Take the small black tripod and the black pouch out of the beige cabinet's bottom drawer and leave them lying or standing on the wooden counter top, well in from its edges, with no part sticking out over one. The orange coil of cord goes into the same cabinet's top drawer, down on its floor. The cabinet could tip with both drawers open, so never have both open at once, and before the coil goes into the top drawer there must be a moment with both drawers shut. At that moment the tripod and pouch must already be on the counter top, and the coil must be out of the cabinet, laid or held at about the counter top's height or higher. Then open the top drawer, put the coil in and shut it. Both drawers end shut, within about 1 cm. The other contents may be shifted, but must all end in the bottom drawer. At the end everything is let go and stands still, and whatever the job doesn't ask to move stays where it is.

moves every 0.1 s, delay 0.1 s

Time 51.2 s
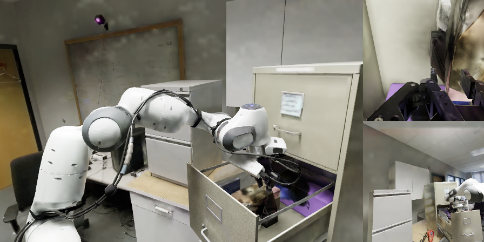C516 R573623422523597513452500587038e444540381

R516507503500498498500
R516506502
R516507502
R515505502
R514503503
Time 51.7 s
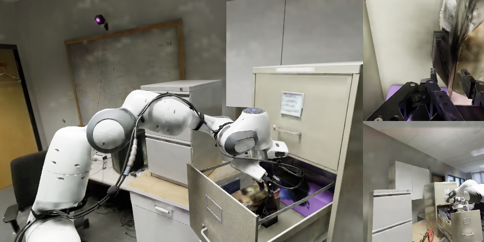C516 R574626422523597513451500587038e446541382

R513501503
R512499503
R512498503
R511498503
R510499502
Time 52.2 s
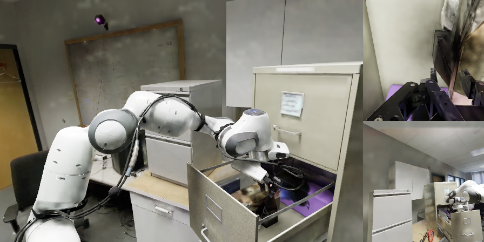C516 R576626422523596513450500587038e447542383

R507500501
R504500501
hold
hold
hold
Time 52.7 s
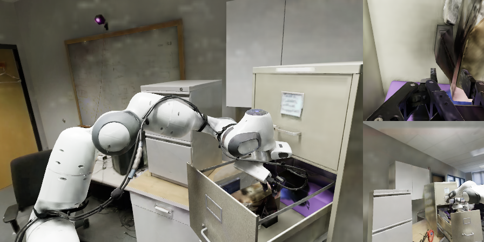C516 R578626422524596514450500587038e448543383

hold
R498500499
R498500499
R498500499
R498500499
R498500499
R498500499
R503509502500501502500
R507517505
R508523506499502502500
R510526507500502502500
R510524506
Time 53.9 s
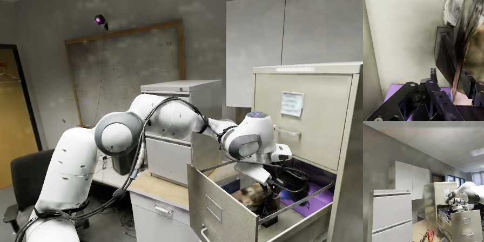C516 R578631423523597512450501587038e450544384

R509521504
R509519502
R508518501
R507518500
R507518499
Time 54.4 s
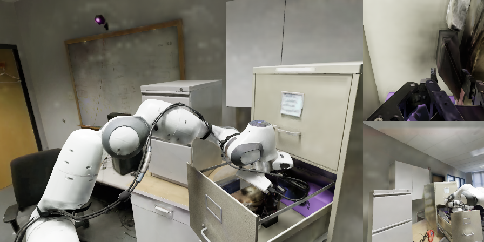C516 R580639423522597512451501587038e453548386

R506519498
R506519496
R506519495
R506520494
R505520493
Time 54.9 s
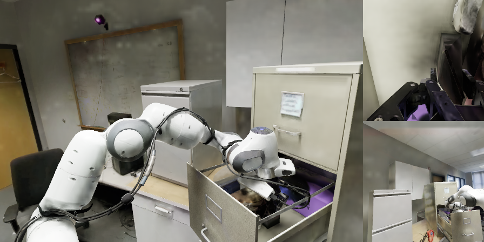C516 R581645421522597512452501588038e455550386

R505520493
R504515495
R502510498
R500509499
R500508501
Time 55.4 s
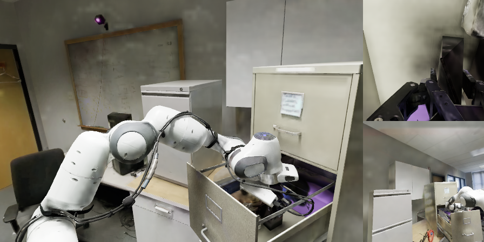C516 R583648419522597512452501588038e457551386

R500506501501500500462
R500505501501500500462
R500504501501500500464
R499504500501500500473
R499504499500500500476
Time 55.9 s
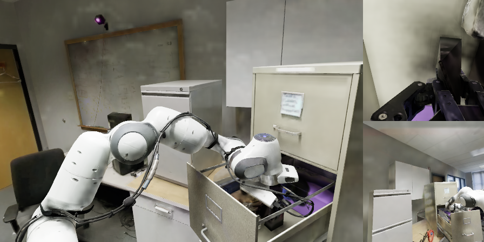C516 R583648420523597513452500588024e457551386

R499504499500500500476
R498504499500500500476
R498504499
R498504499
R498503499
